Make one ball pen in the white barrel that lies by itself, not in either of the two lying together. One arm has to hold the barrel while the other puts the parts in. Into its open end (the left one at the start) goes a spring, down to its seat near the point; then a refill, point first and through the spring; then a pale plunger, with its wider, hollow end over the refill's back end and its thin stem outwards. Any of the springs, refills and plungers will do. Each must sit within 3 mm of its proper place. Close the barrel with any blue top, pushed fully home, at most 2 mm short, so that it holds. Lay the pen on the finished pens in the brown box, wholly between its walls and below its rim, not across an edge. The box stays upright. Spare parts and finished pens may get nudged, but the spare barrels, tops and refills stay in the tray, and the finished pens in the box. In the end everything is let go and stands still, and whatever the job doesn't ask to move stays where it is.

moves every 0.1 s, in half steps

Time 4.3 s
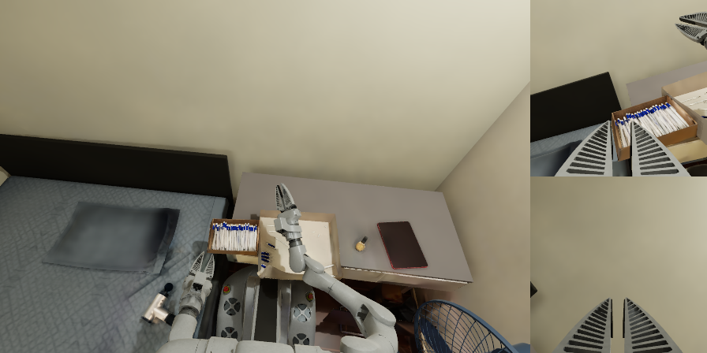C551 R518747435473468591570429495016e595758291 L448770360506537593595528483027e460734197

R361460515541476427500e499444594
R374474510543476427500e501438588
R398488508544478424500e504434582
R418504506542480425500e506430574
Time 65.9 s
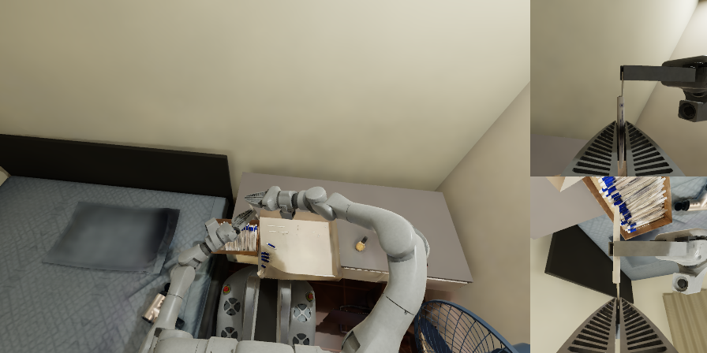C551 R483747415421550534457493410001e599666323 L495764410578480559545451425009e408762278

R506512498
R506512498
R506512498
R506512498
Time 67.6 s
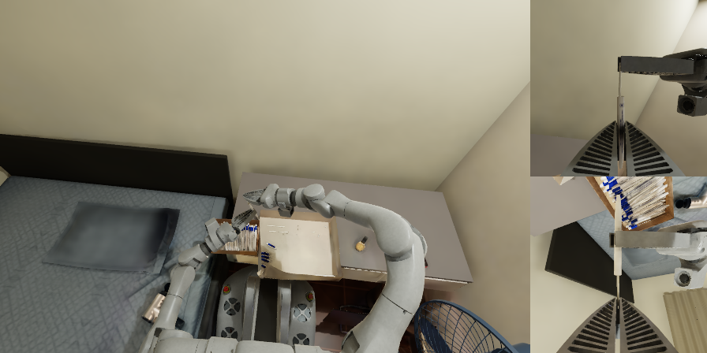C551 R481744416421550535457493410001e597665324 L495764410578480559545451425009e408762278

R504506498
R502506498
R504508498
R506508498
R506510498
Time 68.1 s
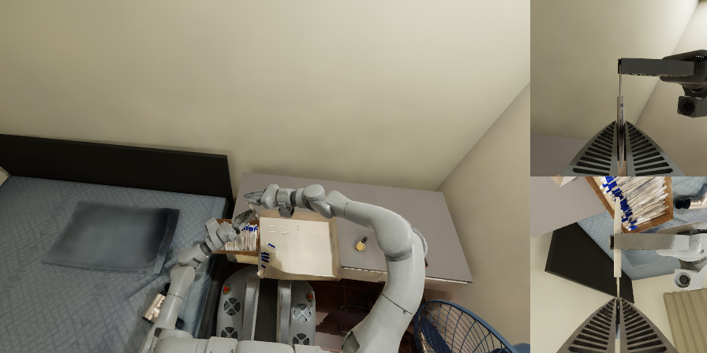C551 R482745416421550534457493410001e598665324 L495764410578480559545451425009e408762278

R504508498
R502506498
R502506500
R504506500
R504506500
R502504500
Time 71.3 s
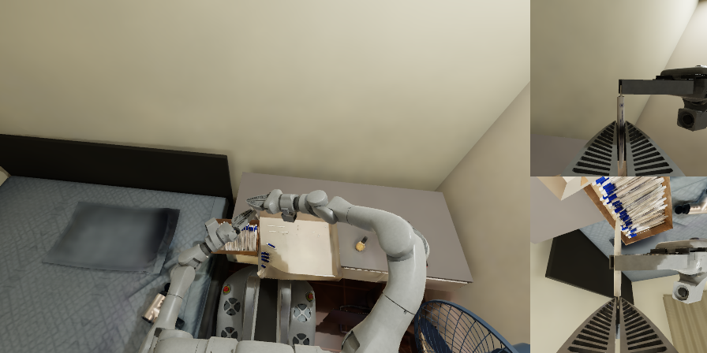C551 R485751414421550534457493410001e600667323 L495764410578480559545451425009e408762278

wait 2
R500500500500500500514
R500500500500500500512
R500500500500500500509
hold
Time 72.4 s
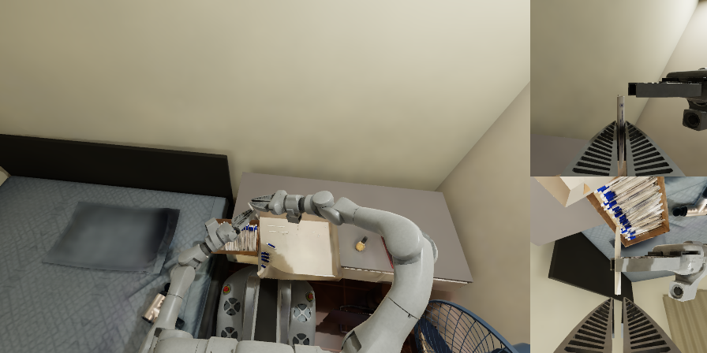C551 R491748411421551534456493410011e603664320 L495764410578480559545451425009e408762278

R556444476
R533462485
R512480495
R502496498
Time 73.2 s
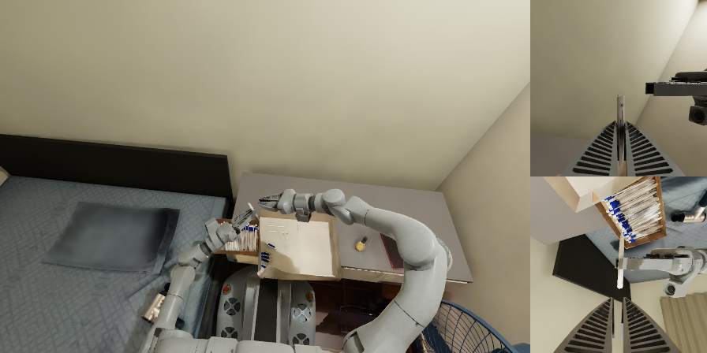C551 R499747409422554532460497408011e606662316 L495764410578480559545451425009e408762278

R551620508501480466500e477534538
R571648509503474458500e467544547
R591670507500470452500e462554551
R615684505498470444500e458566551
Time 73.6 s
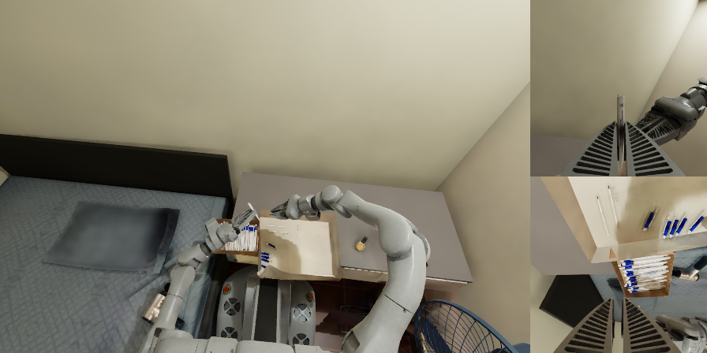C551 R515776411438575520480509403011e600670324 L495764410578480559545451425009e408762278

R633684504495470440500e456576550
R641670505493472440500e453580546
R643650507494474442500e451582538
R637626506494476444500e454580530
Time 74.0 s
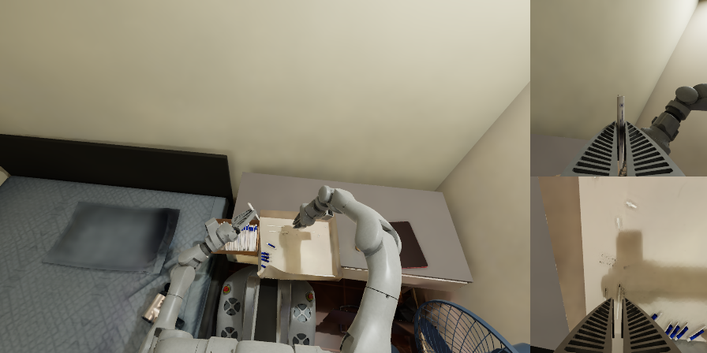C551 R545808413472596508504510401011e592685332 L495764410578480559545451425009e408762278

R627600506494482450500e459574521
R603574506497486458500e465564515
R577550504498490468500e473548510
R540528501497496482500e482532505
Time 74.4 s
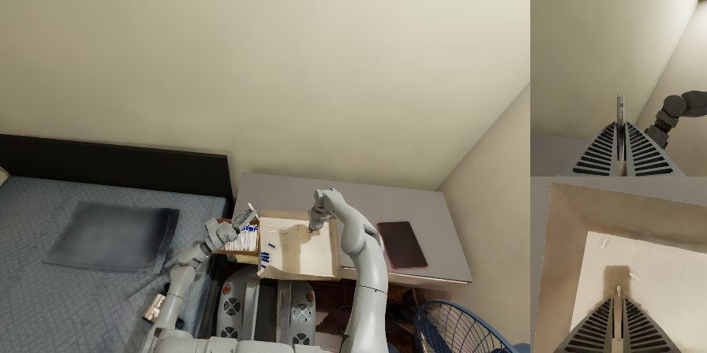C551 R565821414498600505516505401011e586696335 L495764410578480559545451425009e408762278

R514512501498498494500e490516503
R502504500
R496502498
R494502496
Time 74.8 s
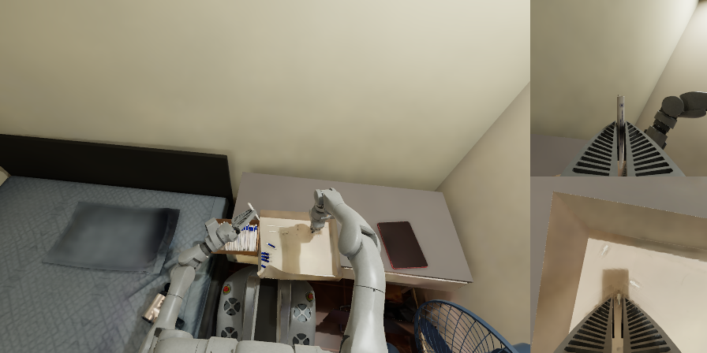C551 R567822415500600505517505401011e585698335 L495764410578480559545451425009e408762278

R494502496
R496500498
hold
hold
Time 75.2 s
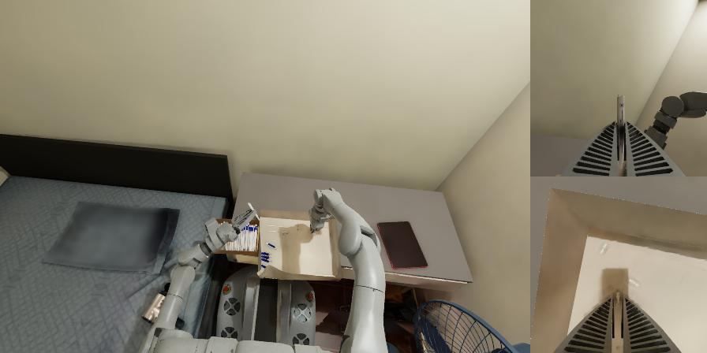C551 R567822414499600504516504401011e585698335 L495764410578480559545451425009e408762278

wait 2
R500502500
R500506500500502500500
R500508500500504500500
R500508500
R502506500502504500500
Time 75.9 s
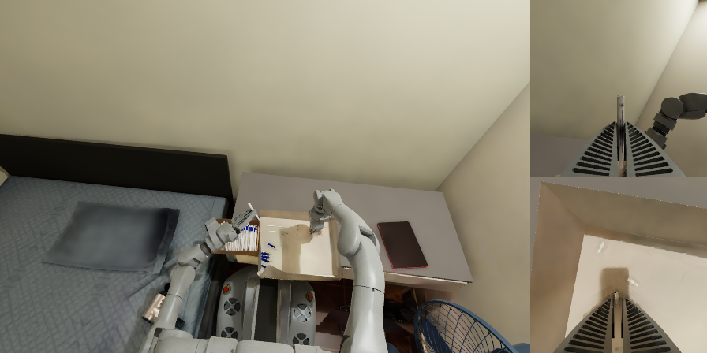C551 R566824414499600504515504401011e584699335 L495764410578480559545451425009e408762278

R500504502
R502502504
R505500508
R503500508
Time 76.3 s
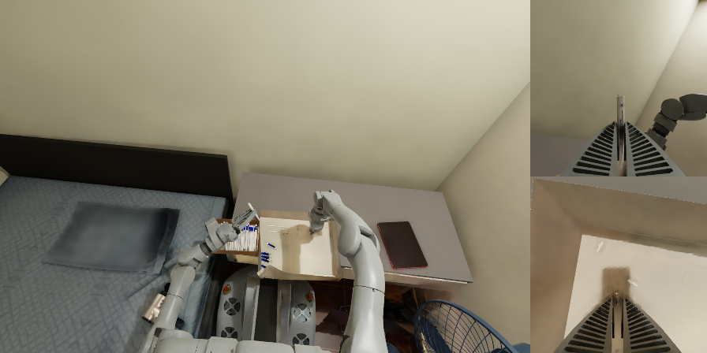C551 R566824414499600504514504401011e585699335 L495764410578480559545451425009e408762278

R502500504
hold
hold
R500502502500500500496
R500504504
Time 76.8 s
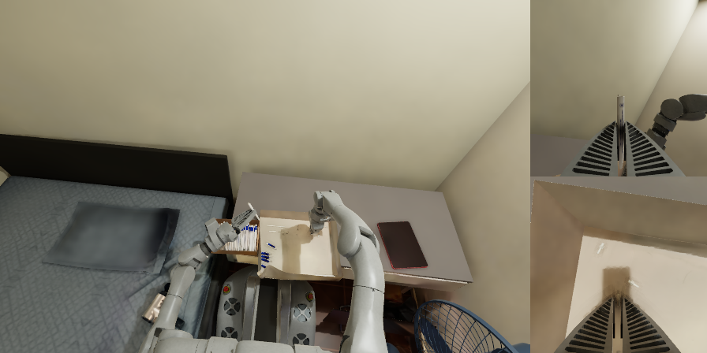C551 R567825414499600505514505401007e584699335 L495764410578480559545451425009e408762278

R500506500
R498504498
hold
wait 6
R496502498500500500494
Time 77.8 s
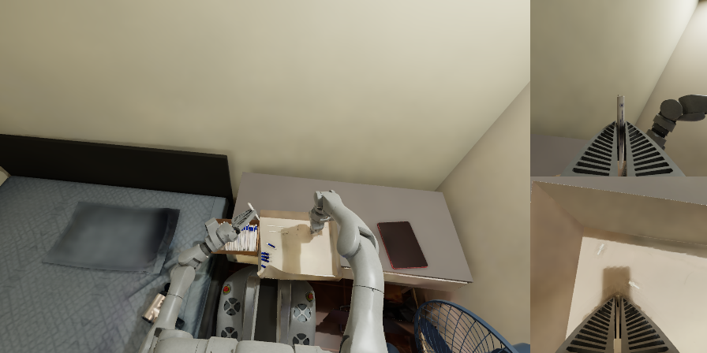C551 R567825414499600504514505401004e584700335 L495764410578480559545451425009e408762278

R496502498500500500494
hold
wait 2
R492486499500502502497
R484470497502504504497
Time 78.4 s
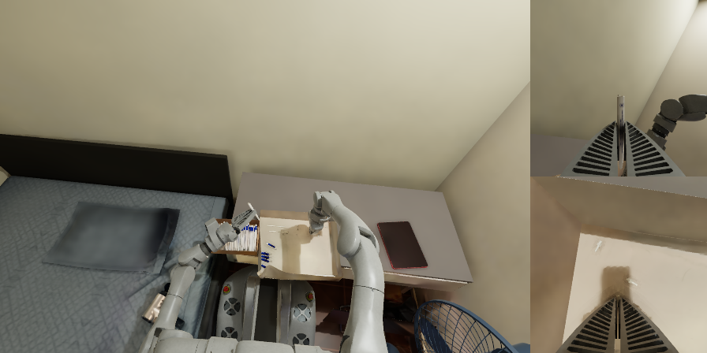C551 R565824413498600504513504401003e585698335 L495764410578480559545451425009e408762278

R464438499507510515497
R448412500510516523497
R440400503510518527497
R434398503510518527497
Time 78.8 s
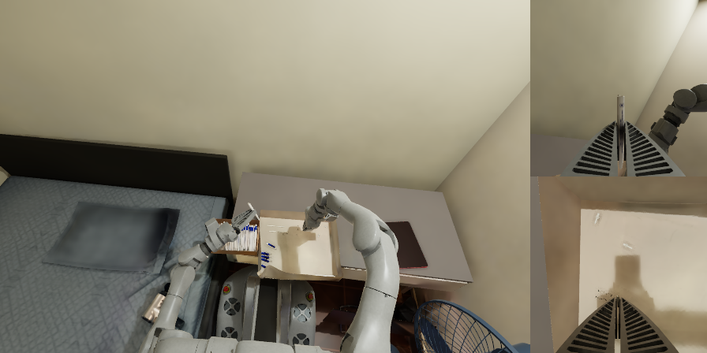C551 R553810412482598510502510401003e592684332 L495764410578480559545451425009e408762278

R430402501508518527497
R428402501508518527497
R426406502508518527497
R424408502506518530497
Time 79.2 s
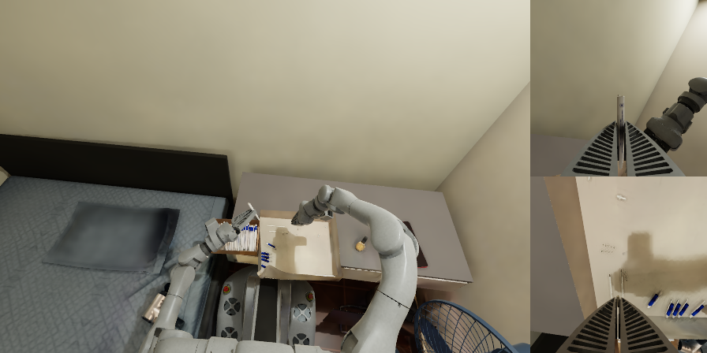C551 R536792411464592517488514402003e599674326 L495764410578480559545451425009e408762278

R422412502504516530497
R422414504504516530497
R420416504502516530497
R420418502502516528497
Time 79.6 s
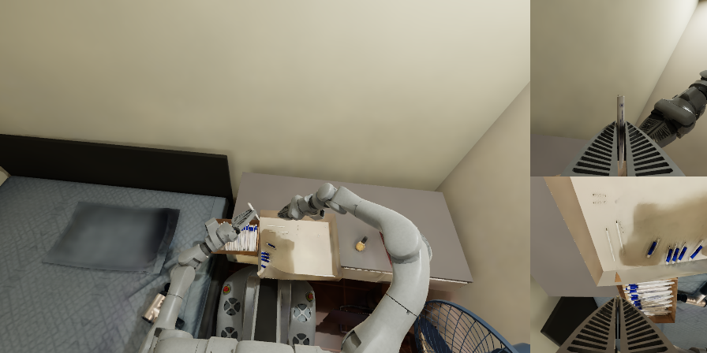C551 R518775412447582524474511404003e603671323 L495764410578480559545451425009e408762278

R418420504502514528497
R416422504500514530497
R414424507500514532497
R412428507500512532497
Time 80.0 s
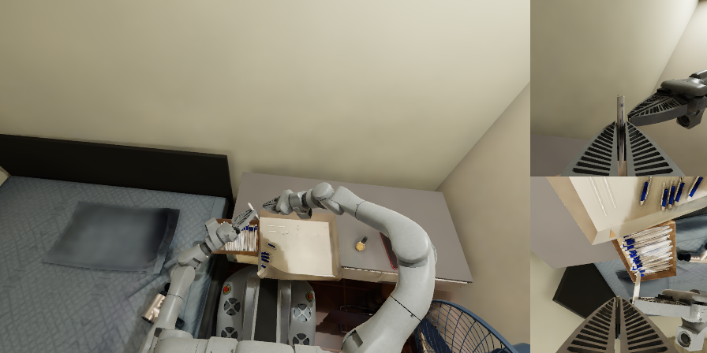C551 R500758413434569530463505407003e605671321 L495764410578480559545451425009e408762278

R412436507498510532497
R414440509496510532497
R438460507496508526497
R462478503498506520497
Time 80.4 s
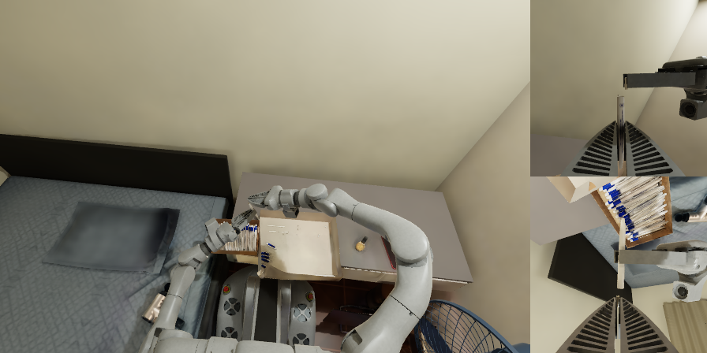C551 R486747414423555533457495410003e605675323 L495764410578480559545451425009e408762278

R484492501499504510497
R494496500
hold
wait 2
R498502500
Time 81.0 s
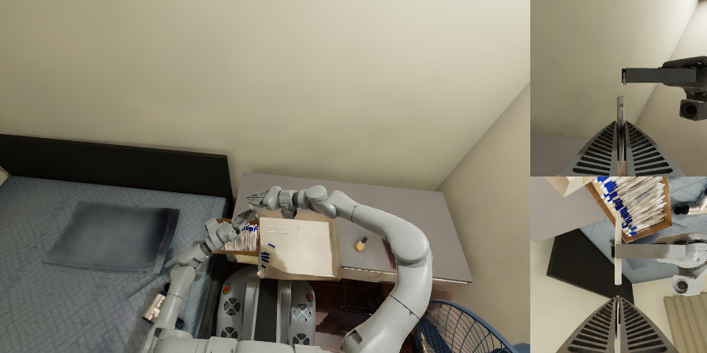C551 R484747415422553534456493410003e605676323 L495764410578480559545451425009e408762278

R498506500
R498508500
R496508500
R498506502
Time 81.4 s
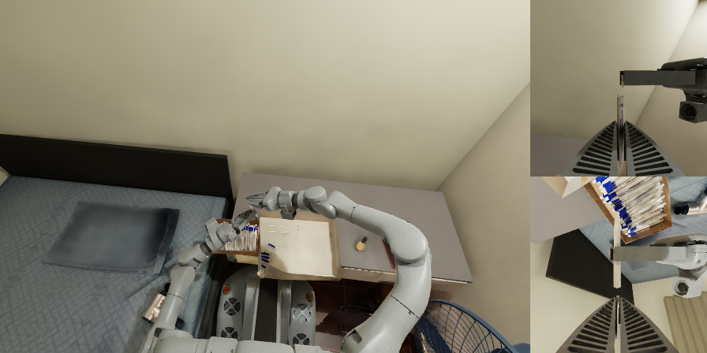C551 R484748414422552534456493410003e605677323 L495764410578480559545451425009e408762278

R498506502
R498506502
R498508502
R500508504
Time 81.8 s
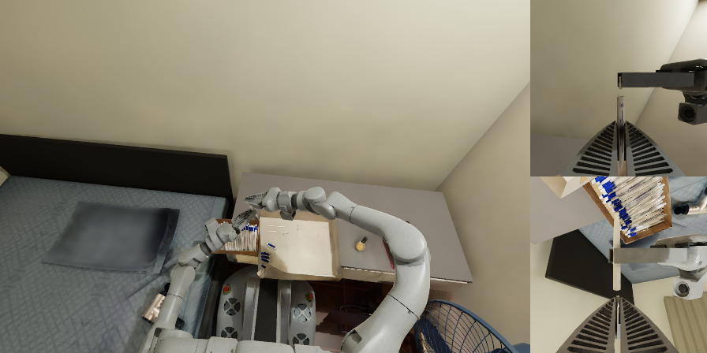C551 R483749415422552534456493410003e605678323 L495764410578480559545451425009e408762278

R500506504
R502506502
R504508500
R504508500
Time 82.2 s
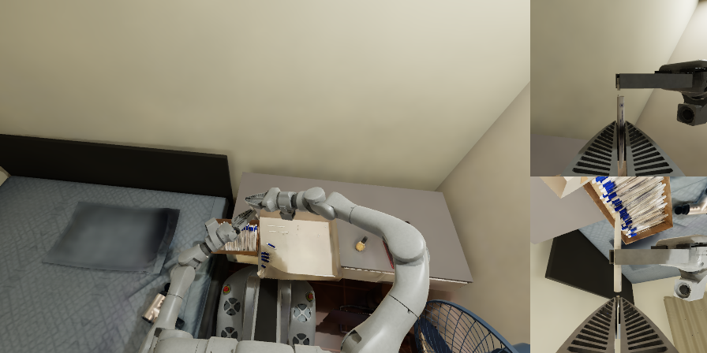C551 R483750415422552534456493410003e605678324 L495764410578480559545451425009e408762278

R504506500
R504504500
R504504500
R502504500
R502504500
hold
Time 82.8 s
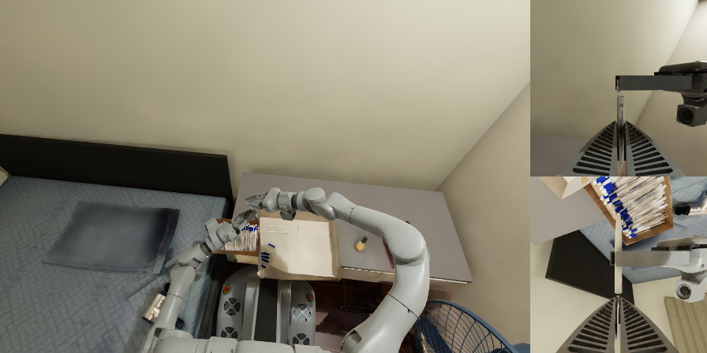C551 R484750415422552534456493410003e605678323 L495764410578480559545451425009e408762278

R502504500
R504504500
R504506498
R502504498
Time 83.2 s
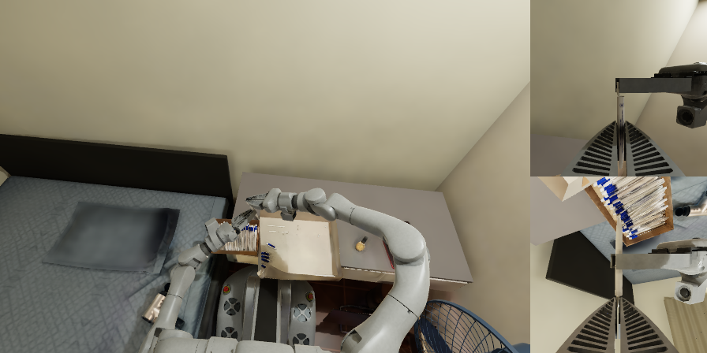C551 R484751415422552534456493410003e605678323 L495764410578480559545451425009e408762278

R502504500
R502504500
R504502500
R504500498
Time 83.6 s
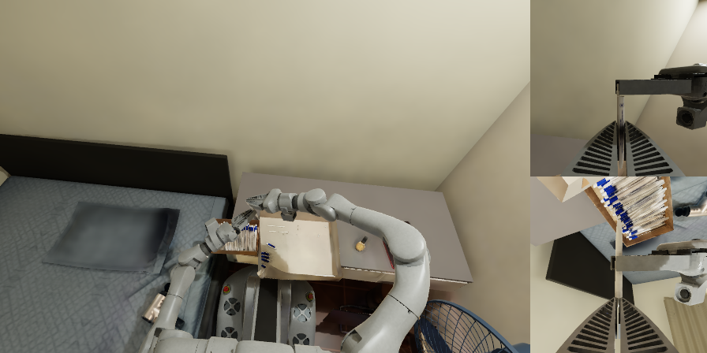C551 R484751414422552534456493410003e605679323 L495764410578480559545451425009e408762278

R504502498
R504502498
hold
hold
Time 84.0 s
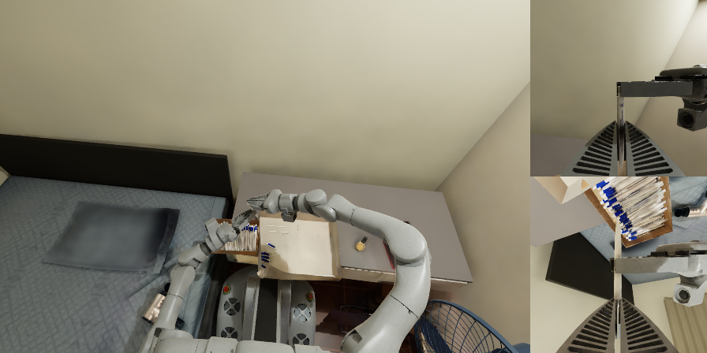C551 R485752414422552534456493410003e606679323 L495764410578480559545451425009e408762278

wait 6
R500500502500500500514
R500500500500500500514
R500500500500500500512
hold
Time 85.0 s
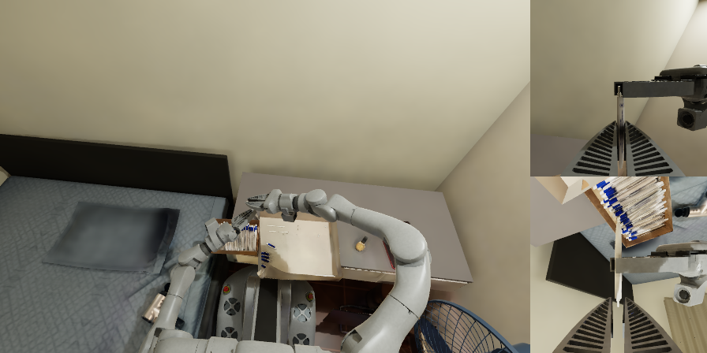C551 R485752414422552534456493410015e606679323 L495764410578480559545451425009e408762278

hold
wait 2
R530480502
R560458501
R578446502
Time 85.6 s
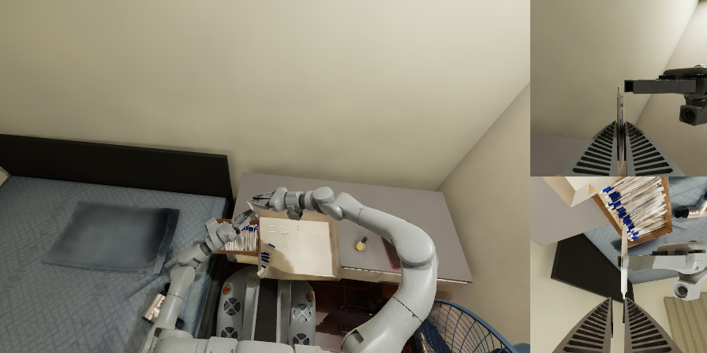C551 R492747414422552534456493410015e609677319 L495764410578480559545451425009e408762278

R578444502
R579444504
R579442506
R550464504
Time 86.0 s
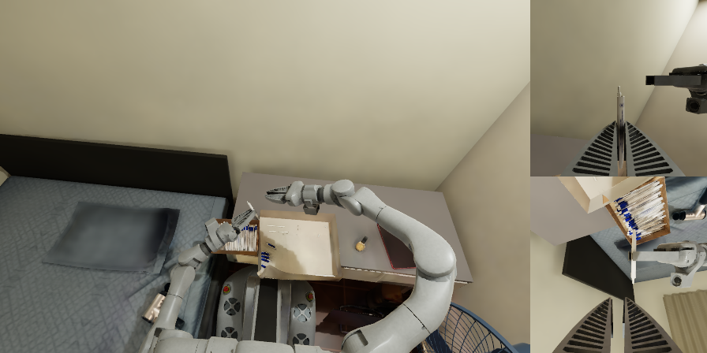C551 R507737415422552534456493410015e615673313 L495764410578480559545451425009e408762278

R518486503
hold
hold
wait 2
R500512498498498498500e496500504
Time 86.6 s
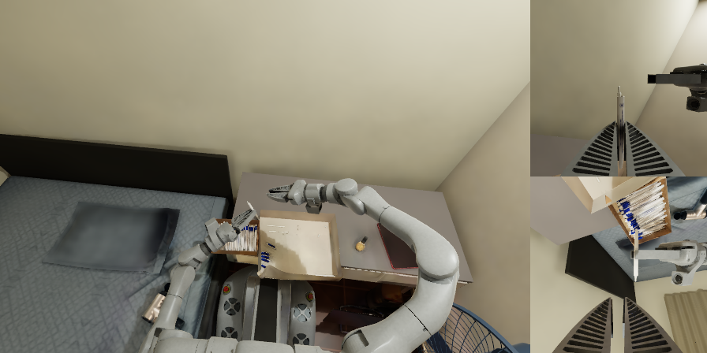C551 R508736415422552534456493410015e615673312 L495764410578480559545451425009e408762278

R498544496491500493500e483498517
R494592494485502483500e467494535
R491634489478502476500e448494550
R493662481475500468500e430496561
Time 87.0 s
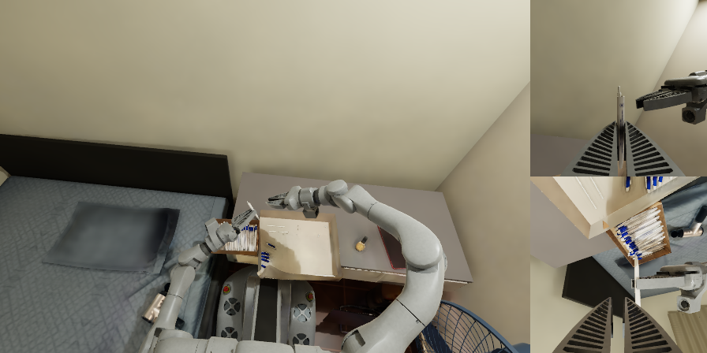C551 R508755413430565528454489412015e608672319 L495764410578480559545451425009e408762278

R498680472473500462500e415500567
R503686462475500458500e401506568
R507680455479498455500e392514562
R508666451481494455500e386522557
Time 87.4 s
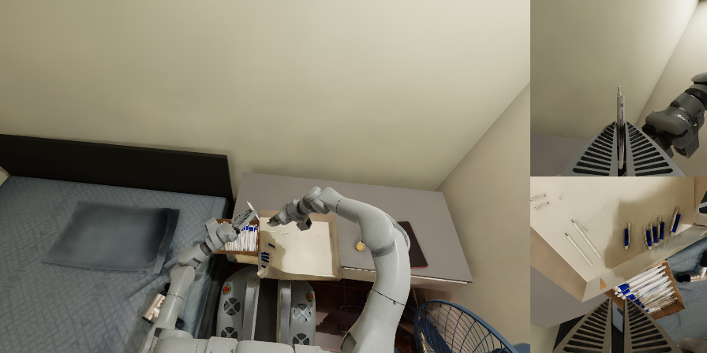C551 R510791407452586516451489414015e589673330 L495764410578480559545451425009e408762278

R508646451485494455500e383528547
R505624456491492459500e388530535
R499602458493492464500e398530524
R495580464496492472500e413528515
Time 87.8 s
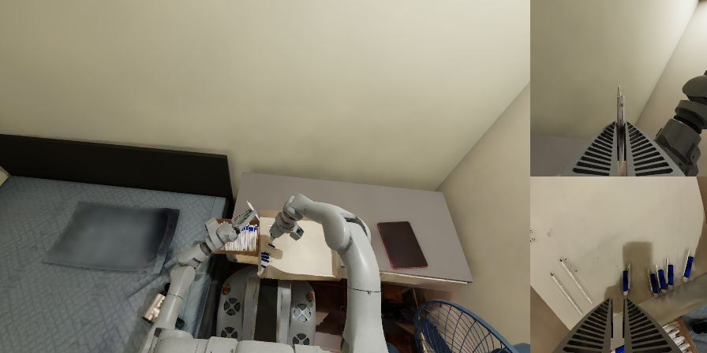C551 R513813399477597509452497412015e570677337 L495764410578480559545451425009e408762278

R492556473496492480500e432524509
R493534483499494488500e458518503
R491516489e482510501
R498508494
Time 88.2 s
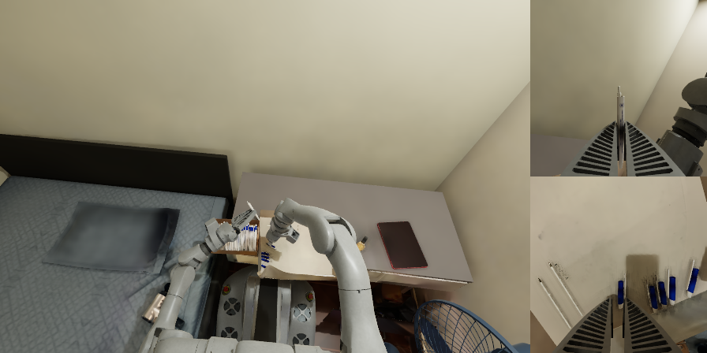C551 R512819397484598508455500411015e562680338 L495764410578480559545451425009e408762278

R498506494
R496506494
R496506494
R498504496
R496502496
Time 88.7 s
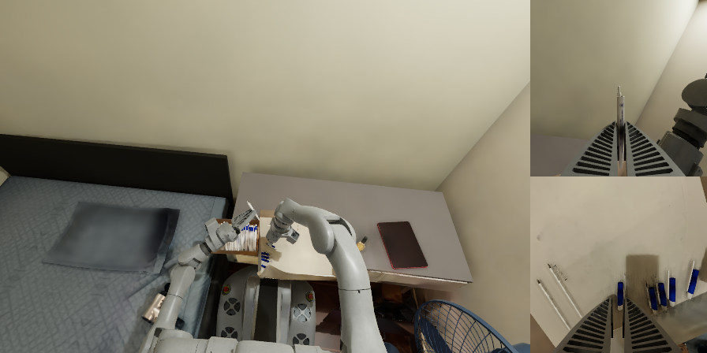C551 R513819397484598508455500411015e562680338 L495764410578480559545451425009e408762278

R496502496
hold
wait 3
R500502500
R500506500
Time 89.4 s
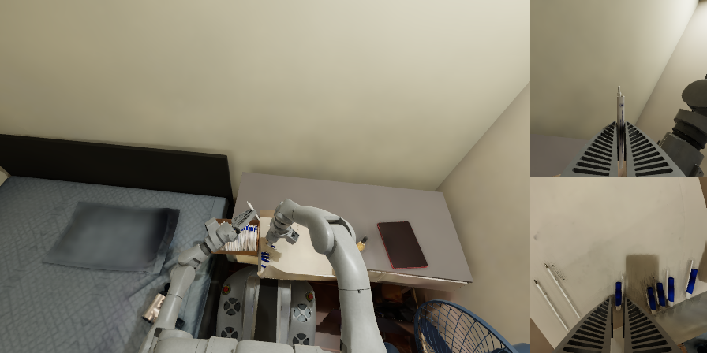C551 R512820396484598507455499411015e562680338 L495764410578480559545451425009e408762278

R498506500
R498506502500502500500
R498506502e510518503
R498506502e512520503
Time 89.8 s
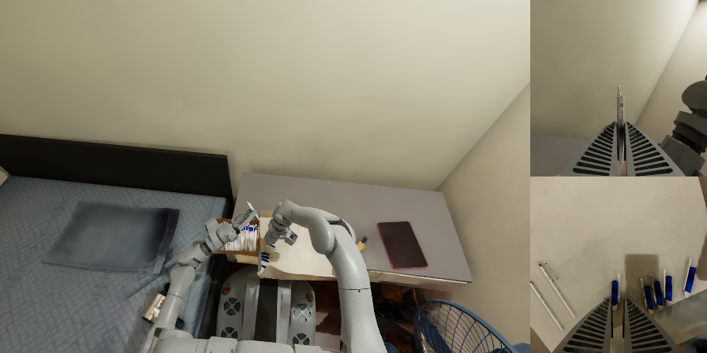C551 R511821395484598507455499411015e562682338 L495764410578480559545451425009e408762278

R508508503
R506506504
R502504504
R502504506
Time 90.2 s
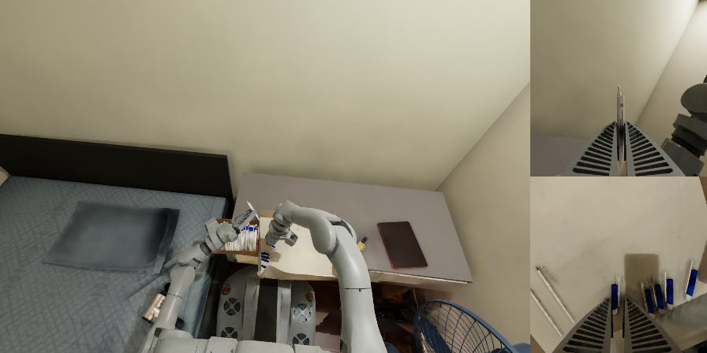C551 R511822395484598507454499411015e563684338 L495764410578480559545451425009e408762278

R500504506
R500504506
R500506506
R502506506
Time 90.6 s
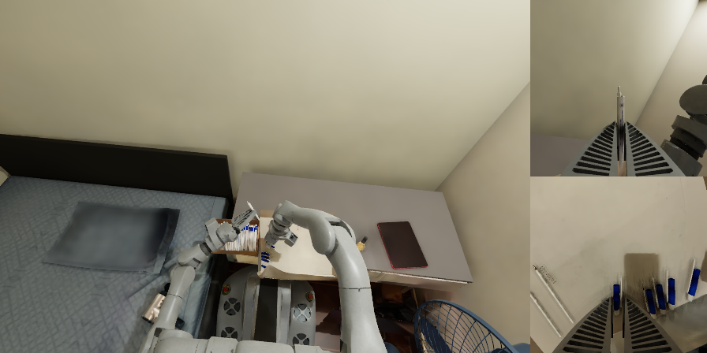C551 R511823395484598507454499411015e563685339 L495764410578480559545451425009e408762278

R502506506e508516501
R502504504e508514501
R508502503
R506500506
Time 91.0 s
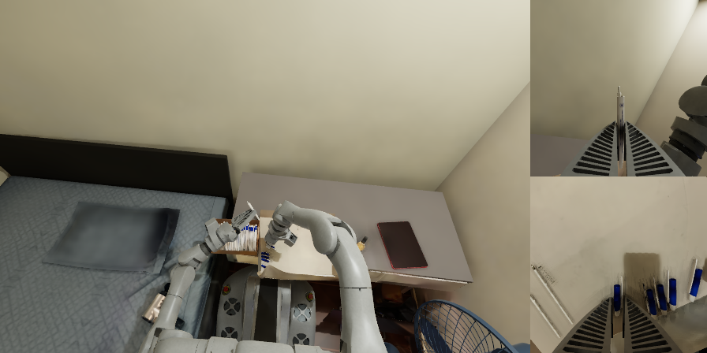C551 R511824396484598507454499411015e564687339 L495764410578480559545451425009e408762278

R504500504
R504500504
R502500504
hold
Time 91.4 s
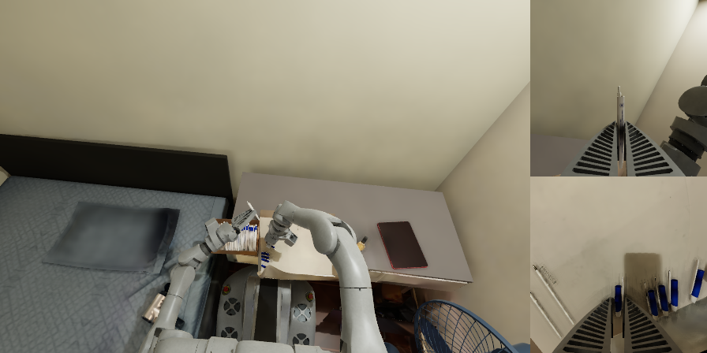C551 R511824396484598507454499411015e564687339 L495764410578480559545451425009e408762278

hold
hold
hold
R500500500500502500492
R500500498500502500492
